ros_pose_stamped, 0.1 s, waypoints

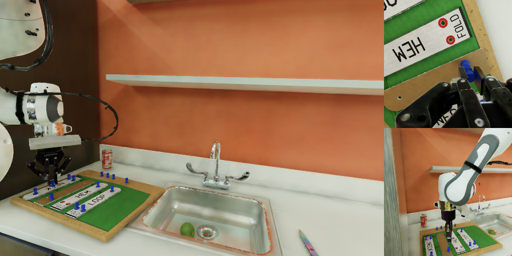R 393 291 208, -1 -3 -100, -89 46 0, 12. Camera -78 -368 532, 95 28 -16, 29 -96 5
pose: {position: {x: 0.3926, y: 0.2912, z: 0.2081}, orientation: {x: 0.521, y: -0.853, z: 0.008, w: 0.012}}
gripper: {position: 0.0123}

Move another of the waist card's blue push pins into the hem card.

pose: {position: {x: 0.3878, y: 0.2496, z: 0.2101}, orientation: {x: 0.522, y: -0.853, z: 0.000, w: -0.001}}
gripper: {position: 0.0003}
